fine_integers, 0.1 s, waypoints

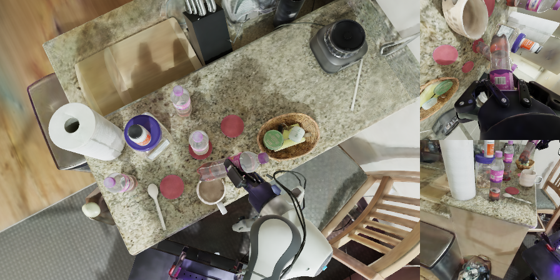R 575 33 221, 51 69 -52, -10 64 76, 59. Camera 487 80 1079, 16 5 -99, 28 -96 0
57484,3298,22124,1774,23522,11302,5896

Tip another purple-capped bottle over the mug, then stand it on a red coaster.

51792,9530,21796,4268,22481,13898,1966
